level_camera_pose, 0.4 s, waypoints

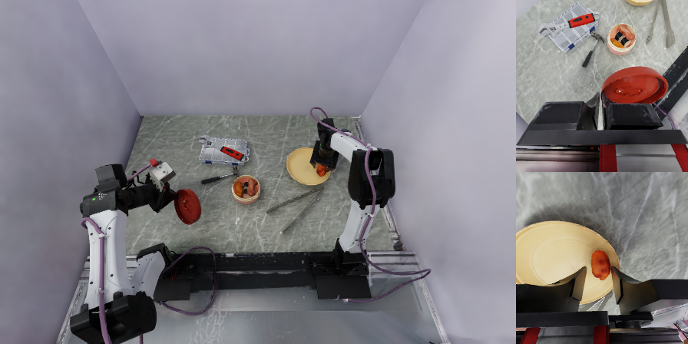R 302 823 531, 21 94 28, 92 -10 -38, 52. L -258 668 314, 60 58 55, 68 -1 -73, 4. Camera 857, 2 85 52, 100 -2 0
R575706383521594528592490462052 L436667328560558555568499427004

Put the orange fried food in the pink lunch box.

R575708383521594527593490463034 L436667328560558555568499427000
